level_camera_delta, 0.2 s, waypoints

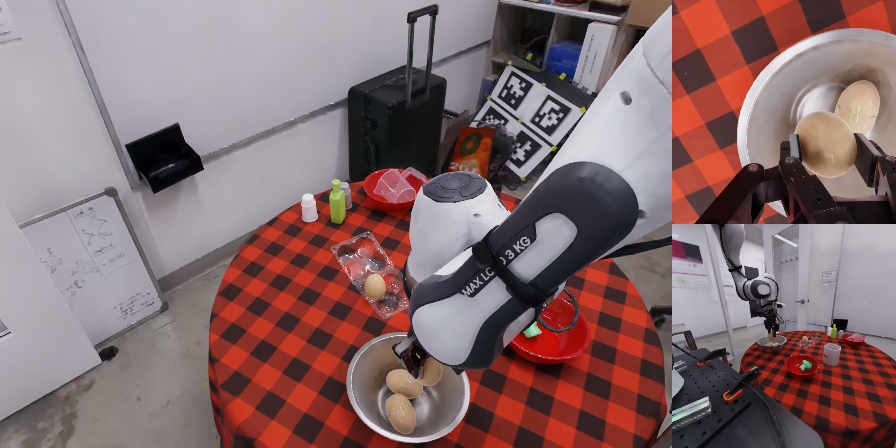R 119 630 416, 0 100 1, -83 1 -56, 43. Camera 750, -3 63 77, 100 4 0

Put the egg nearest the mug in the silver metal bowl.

R513527487499494500460
